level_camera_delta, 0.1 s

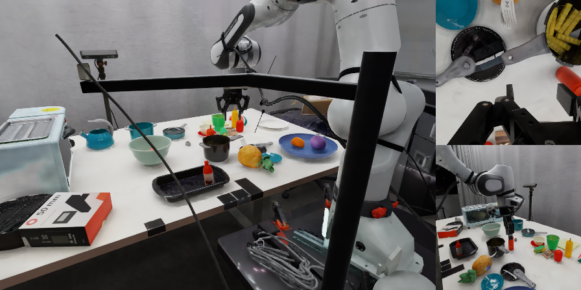R 60 335 1125, 0 100 1, -99 0 -15, 58. Camera 485, 0 38 93, 100 0 0

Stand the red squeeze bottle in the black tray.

R461501507499499499501
